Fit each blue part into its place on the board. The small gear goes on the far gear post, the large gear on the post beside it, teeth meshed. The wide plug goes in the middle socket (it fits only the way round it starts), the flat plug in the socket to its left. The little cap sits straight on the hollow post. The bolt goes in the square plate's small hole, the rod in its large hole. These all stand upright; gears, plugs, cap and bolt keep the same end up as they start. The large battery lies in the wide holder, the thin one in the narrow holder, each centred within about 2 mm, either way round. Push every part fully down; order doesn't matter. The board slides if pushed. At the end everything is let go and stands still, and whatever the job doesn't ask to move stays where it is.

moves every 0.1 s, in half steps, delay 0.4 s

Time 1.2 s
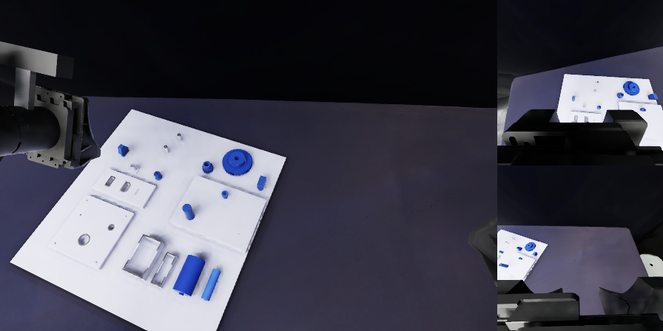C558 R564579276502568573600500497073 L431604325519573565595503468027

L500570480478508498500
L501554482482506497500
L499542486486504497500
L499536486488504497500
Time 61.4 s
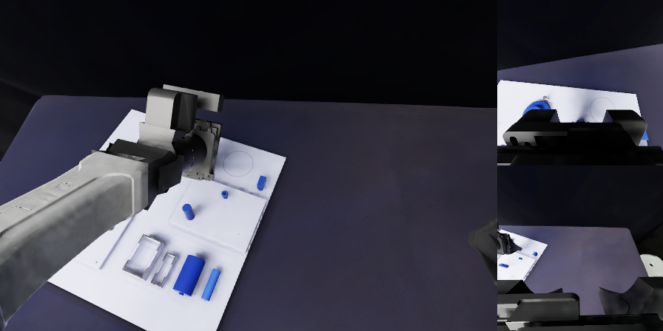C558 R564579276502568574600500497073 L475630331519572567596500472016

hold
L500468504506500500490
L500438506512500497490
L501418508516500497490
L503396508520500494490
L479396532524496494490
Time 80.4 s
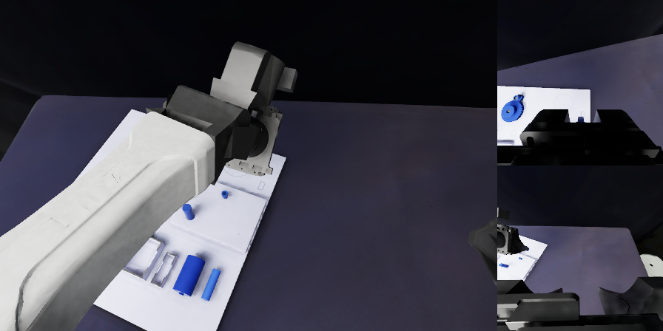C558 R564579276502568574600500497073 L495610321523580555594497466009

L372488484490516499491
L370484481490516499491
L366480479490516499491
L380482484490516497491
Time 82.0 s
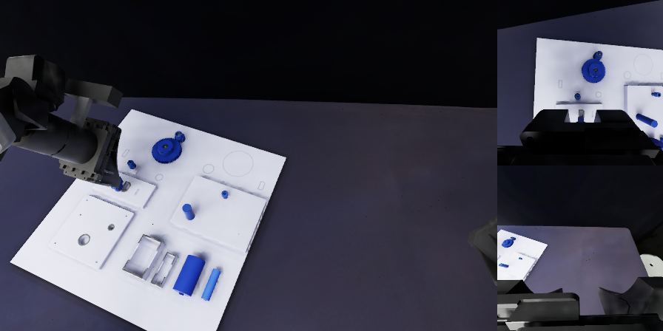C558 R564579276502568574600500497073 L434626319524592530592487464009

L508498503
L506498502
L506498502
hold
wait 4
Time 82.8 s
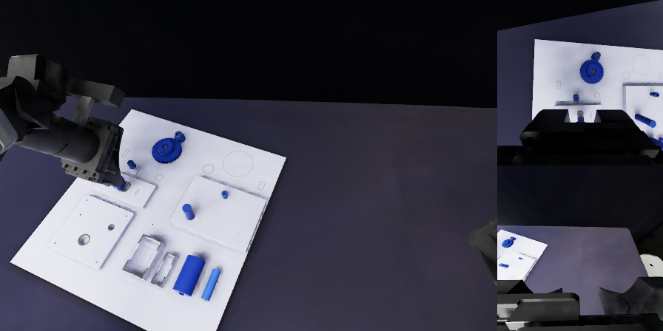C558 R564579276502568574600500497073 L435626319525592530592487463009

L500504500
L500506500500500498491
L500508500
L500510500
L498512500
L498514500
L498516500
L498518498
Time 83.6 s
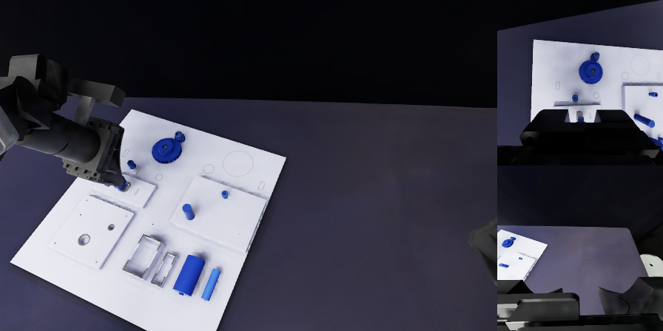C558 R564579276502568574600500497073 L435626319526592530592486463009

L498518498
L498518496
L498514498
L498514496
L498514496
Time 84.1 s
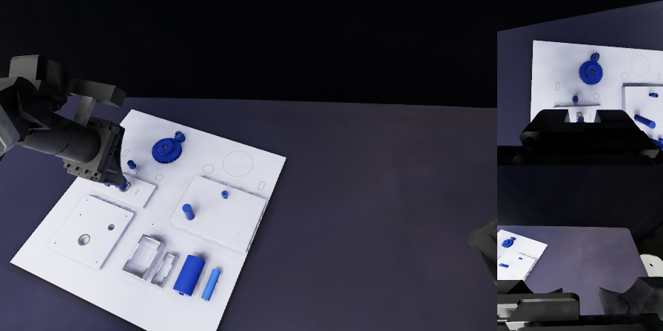C558 R564579276502568574600500497073 L435626319526592530592486462009

L498514496
L498510496
L498504500
hold
hold
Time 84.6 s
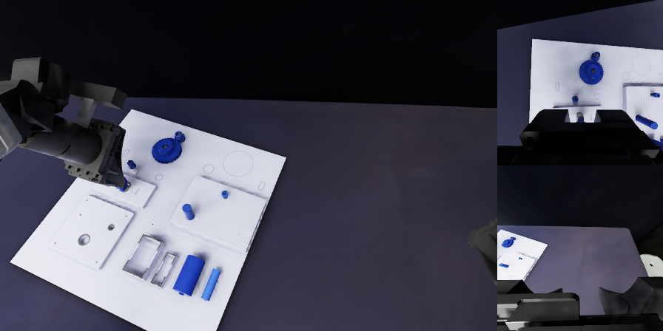C558 R564579276502568574600500497073 L435627319526592530592486462009

hold
hold
L496502498
L494504498
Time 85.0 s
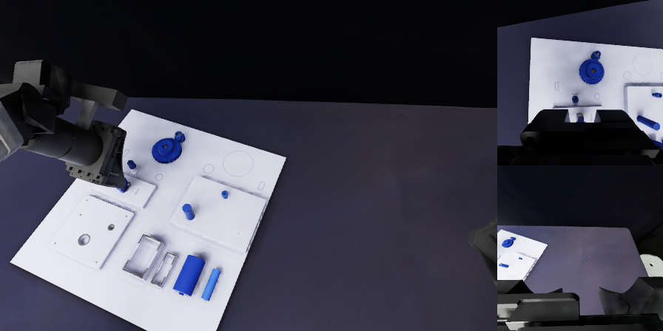C558 R564579276502568574600500497073 L435628319526592530592486462009

L492506499
L492506501
L496506502
L496506502
L498508504
L498508506
L500508506
L501508508
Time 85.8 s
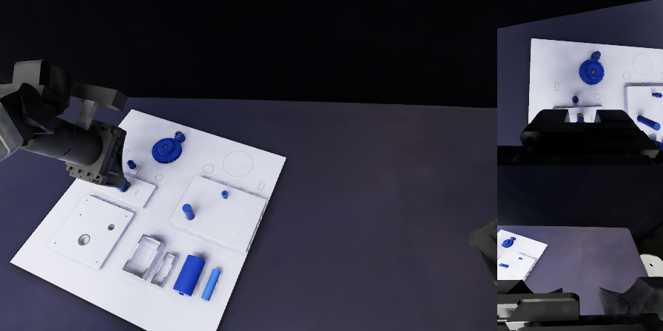C558 R564579276502568574600500497073 L435628319527591530591486462009

L501508510
L499508510
L499510510
L499510508
L498502506
L498496506
L498496506
L498496506
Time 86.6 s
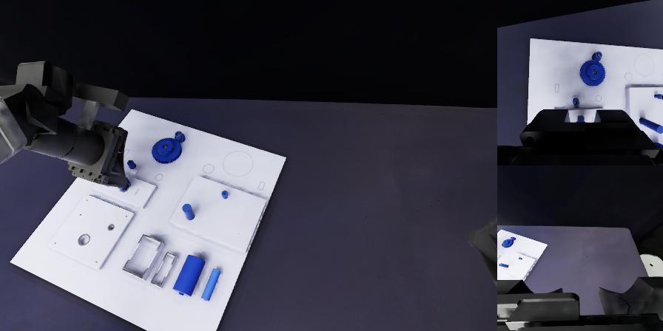C558 R564579276502568574600500497073 L435630320527591530591485462009

L498496506
L498496506
L498496506
L498496506
L498496506
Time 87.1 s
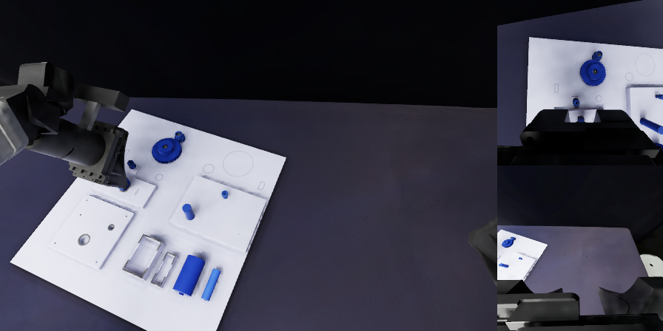C558 R564579276502568574600500497073 L435630320527592530591485462009

L498496506
L498496506
L498496506
L498496506
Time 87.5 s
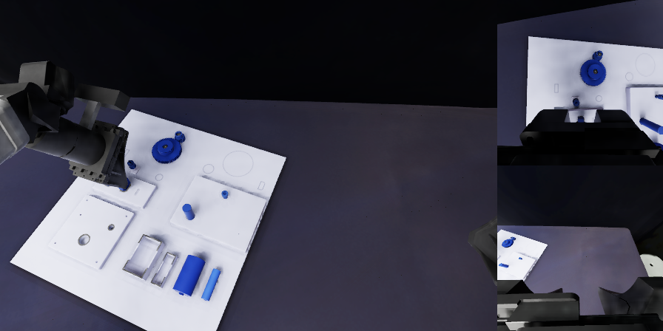C558 R564579276502568574600500497073 L435630320527592529591485462009

L498496504
L498498504
L498496504
L498498504
L500498504
L500498504
L498498504
L498498504
L498498504
L500498504
L498498504
L498498504
L500500502517500507491
L500502500529498512491
L502508500535498515491
L502510500531498513491
L502514500519498510491
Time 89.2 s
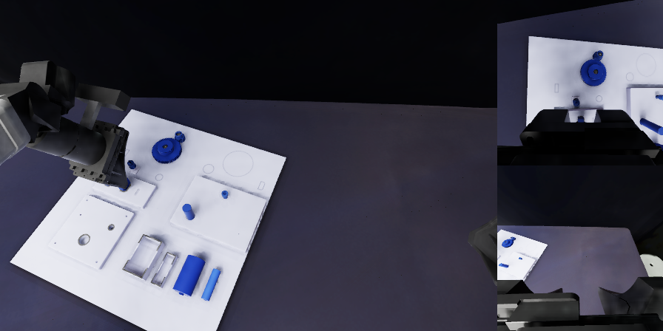C558 R564579276502568574600500497073 L435630320526592530592486463009

L502518500508498505491
L502520500
L502520500
L500500500
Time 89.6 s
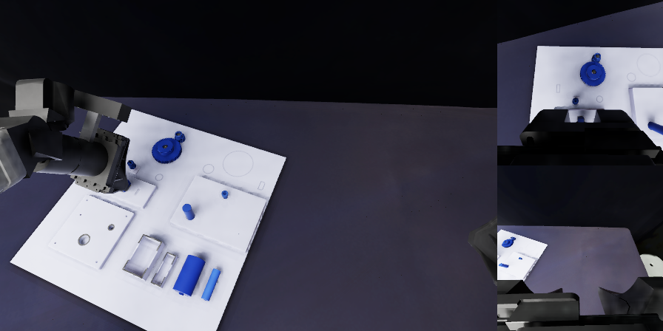C558 R564579276502568574600500497073 L435630320521587545592497462009

L500500500500500500491
hold
hold
L500500500500500500517
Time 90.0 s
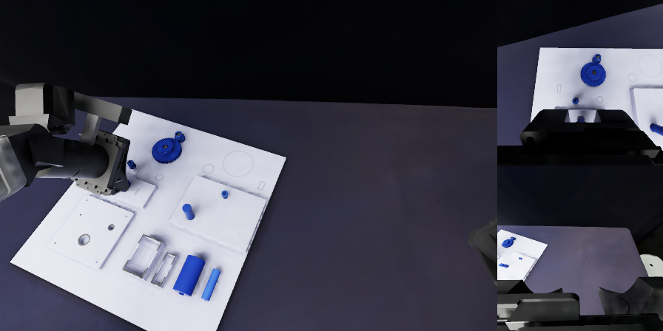C558 R564579276502568574600500497073 L435630320520586547593499462009

L500500500500500500517
L500500500500500500516
L503506488494500498500
L504508480490502499500
L504510478490502499500
L504510478490502499500
L505508482492502499500
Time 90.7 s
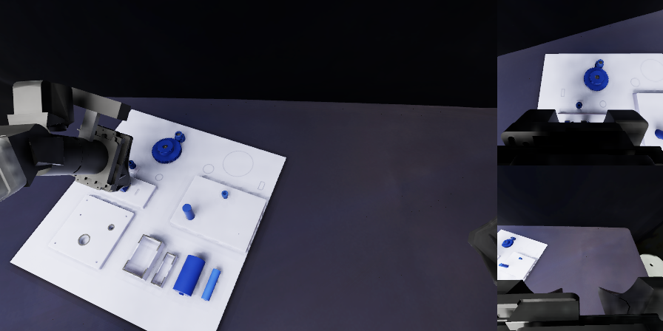C558 R564579276502568574600500497073 L435629323518584551593502463027

L503474490502500500500
L502440500512500499500
L502406506520500500500
L503374510530502502500
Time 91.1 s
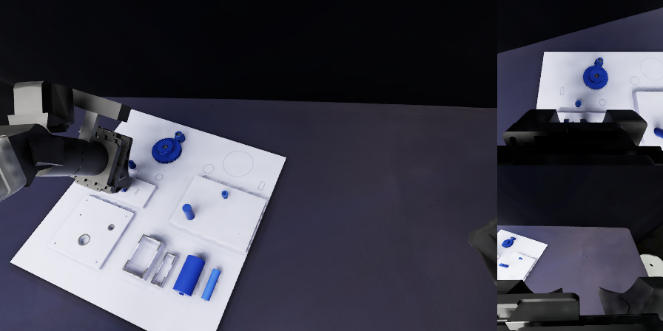C558 R564579276502568574600500497073 L435630321518586548593501463026

L531378506526502502500
L560400497518502501500
L603448484500502500500
L632482473488500499500
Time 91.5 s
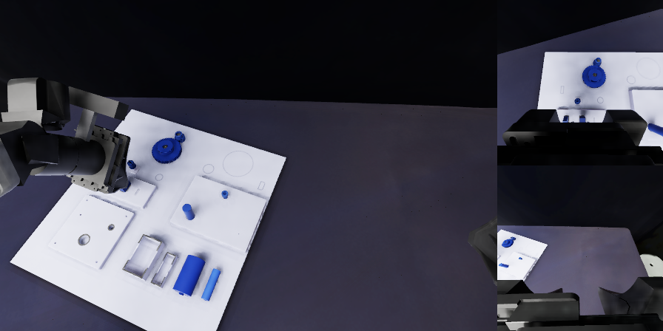C558 R564579276502568574600500497073 L435623321518584552593503463026

L642490470482496499500
L638492473482492501500
L630500473480490502500
L624510470476488502500
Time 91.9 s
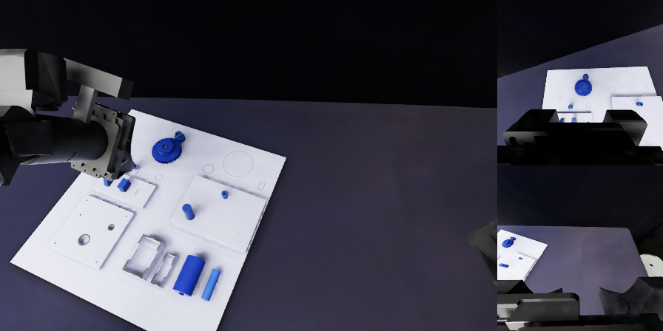C558 R564579276502568574600500497073 L445613320519581556592505460026

L598534470474488504500
L576550472472488506500
L534560477475488508500
L507560485479488510500
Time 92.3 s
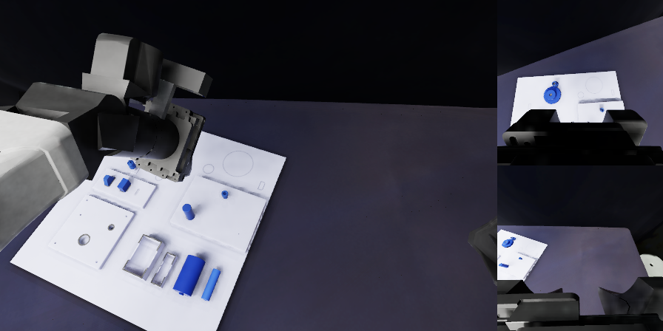C558 R564579276502568574600500497073 L474610316522585548590502456026

L490544495487490507500
L490528503494492504500
L495510508500494502500
L497502512
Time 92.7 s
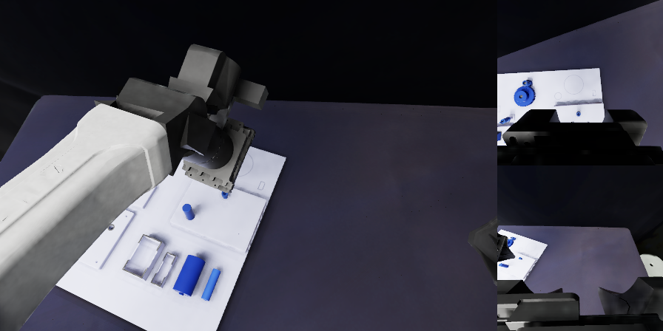C558 R564579276502568574600500497073 L486618311518591536590499457026

L497502512
L497502510
L499502510
L499502510
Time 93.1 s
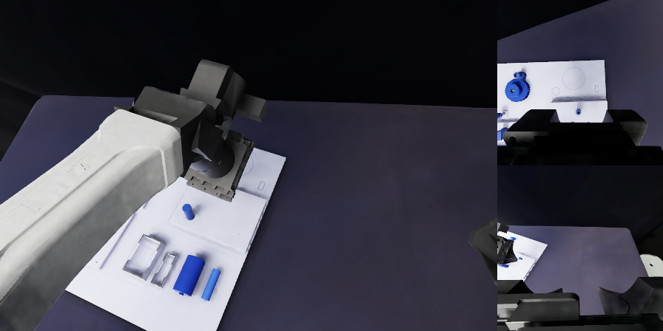C558 R564579276502568574600500497073 L485621310515593533591500459026

L499502510
L499502510
L499500508
L498500506
L498498506
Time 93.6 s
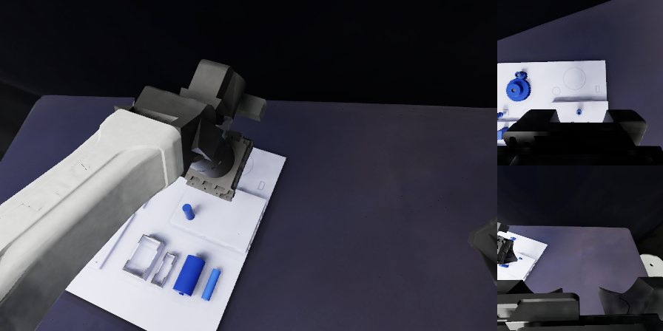C558 R564579276502568574600500497073 L485622310515593533591500460026

L500498504
hold
hold
hold
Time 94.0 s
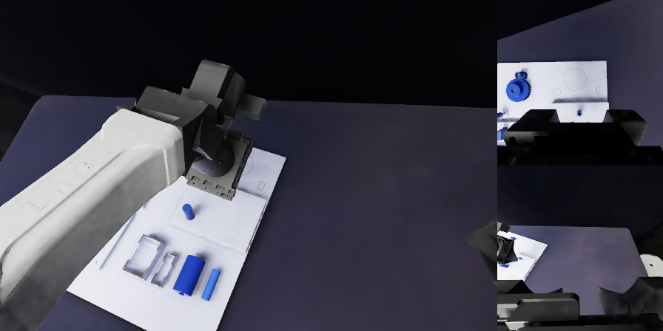C558 R564579276502568574600500497073 L485622311514593534592500460026

hold
hold
L503506508502500498500
L505514516
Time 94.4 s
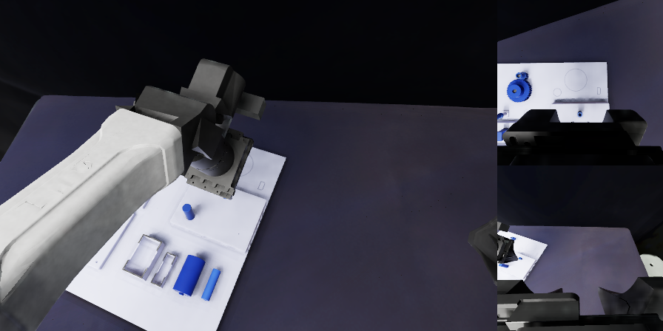C558 R564579276502568574600500497073 L485622311514593534592500461026

L505522518
L503526516502500498500
L503524510
L502516506
L500520500
L498528494494500500500
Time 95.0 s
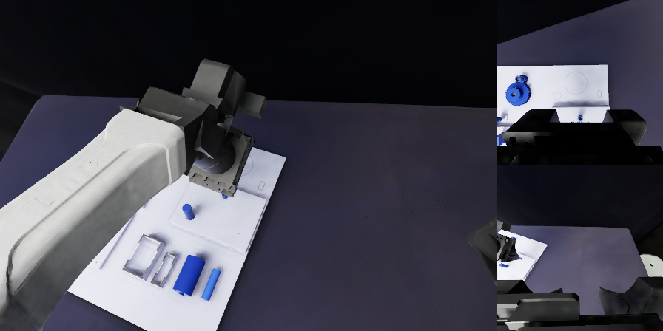C558 R564579276502568574600500497073 L485623313515592536592500461026

L497536490490500503500
L497536486490500503500
L497528486492500503500
L497514488
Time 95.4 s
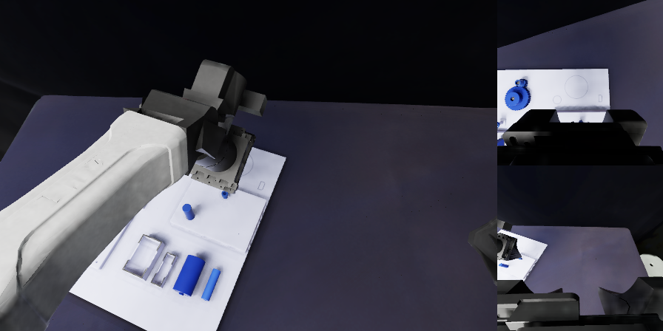C558 R564579276502568574600500497073 L486624316516591539592500461026

L497510490
L497510490
L497510490
L497510490
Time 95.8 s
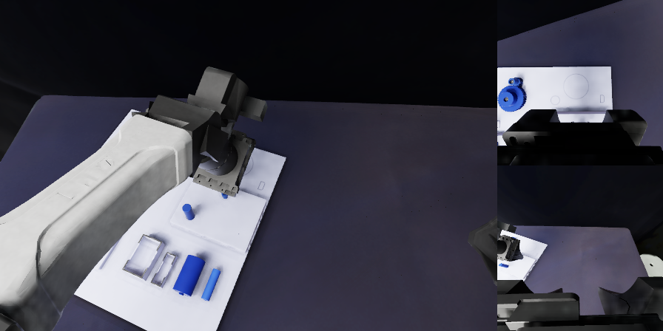C558 R564579276502568574600500497073 L486627315515592536592500461026

L497508490
L500504494
hold
hold
hold
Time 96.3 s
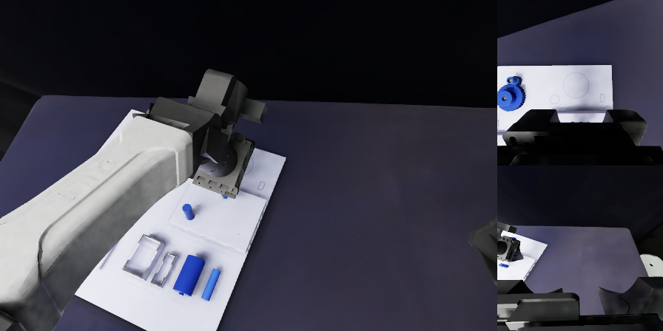C558 R564579276502568574600500497073 L485628315515592535592500461026

hold
L500498500500502498482
L500498500500502498482
L500496500500500500493
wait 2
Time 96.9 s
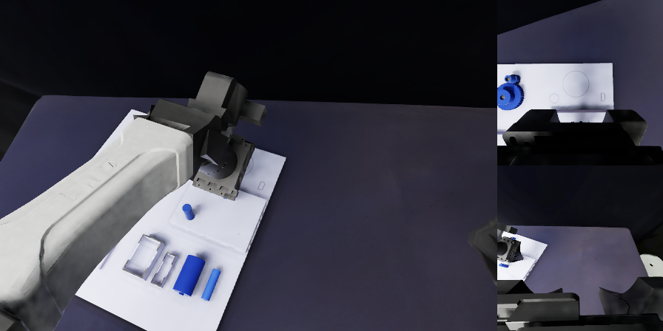C558 R564579276502568574600500497073 L485629314514593535592500461021

hold
L500466504506500498490
L502434506514500495490
L503392508523500490491
L503352510531500487491
L480336506535496485491
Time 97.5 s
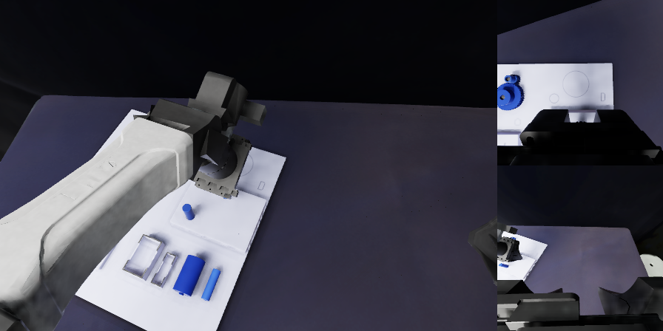C558 R564579276502568574600500497073 L485629314515593535592500461009

L458344497531490487491
L412408481515480493491
L377466472500472498491
L358510459488466501491
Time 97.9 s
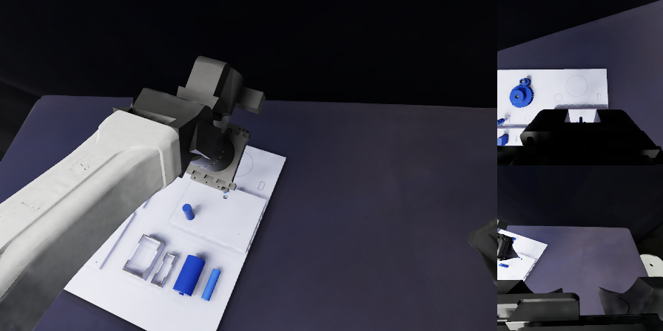C558 R564579276502568574600500497073 L485618315517589542592500461009

L356522458484466501491
L362514455486466501491
L368502455488468501491
L376502456488468501491
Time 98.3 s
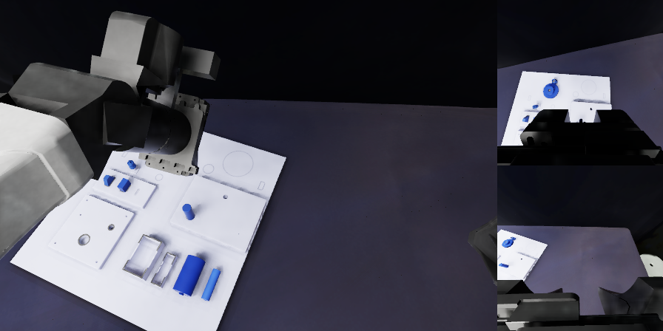C558 R564579276502568574600500497073 L468604312514585550597500474009

L380510456486470501491
L421528462484480501491
L457542469480492500491
L488552479480500500491
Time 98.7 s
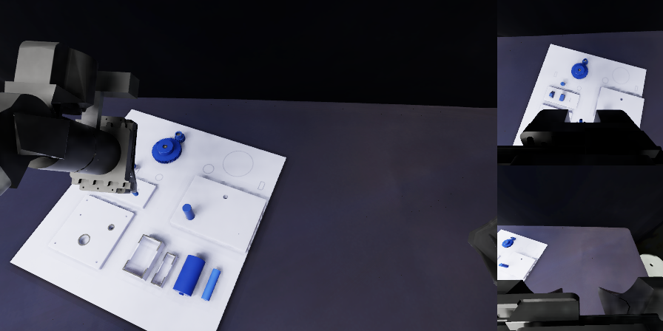C558 R564579276502568574600500497073 L444609306503590544600500494009

L505566486478504500491
L507572487478504498491
L505564488480504498491
L505546488484504499491
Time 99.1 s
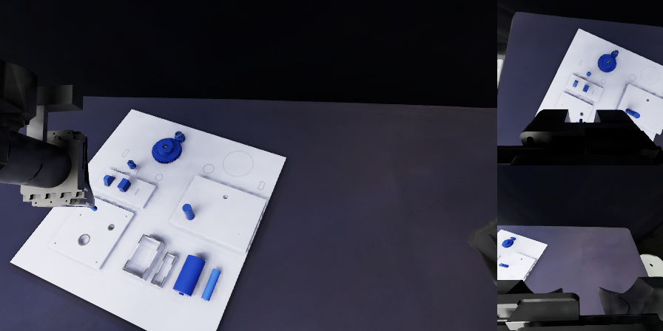C558 R564579276502568574600500497073 L432613302498593537600500505009

L505532490488504499491
L505520492492504499491
L505514494494504500491
L506512496496504500491
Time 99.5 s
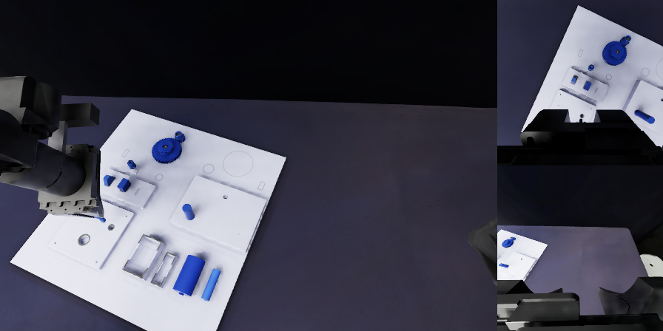C558 R564579276502568574600500497073 L432622301499596528600500505009

L506510496496504500491
L506510496496504500491
L506510496496504500491
L504510496496504500491
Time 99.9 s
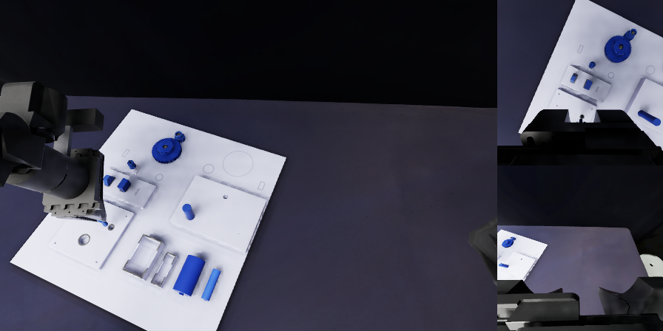C558 R564579276502568574600500497073 L432624300499596527600500505009

L504510496
L504506496
L504502498
hold
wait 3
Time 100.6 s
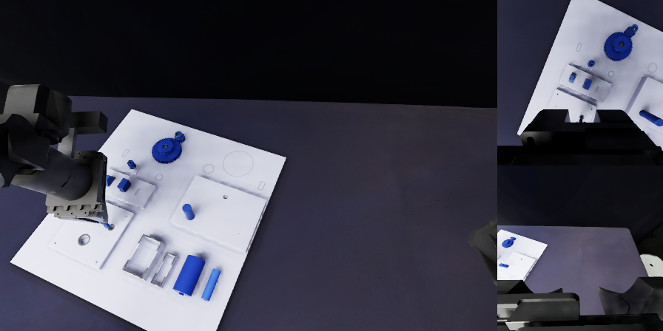C558 R564579276502568574600500497073 L433625300499597526600500503009

L500502498
L502504498
L502506500
L502506502
L500506506
L501506508
L501506510
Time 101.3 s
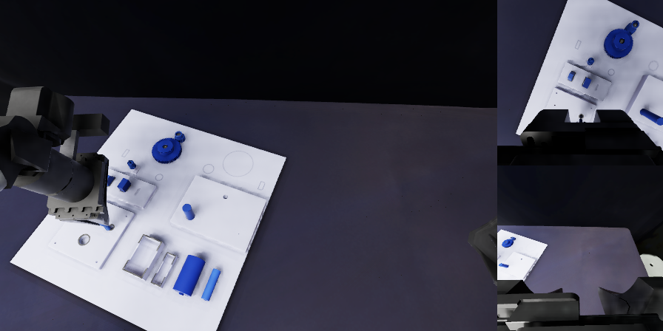C558 R564579276502568574600500497073 L433625299499597524600500503009

L501506514506500500491
L501506512
L501504512
L501504512
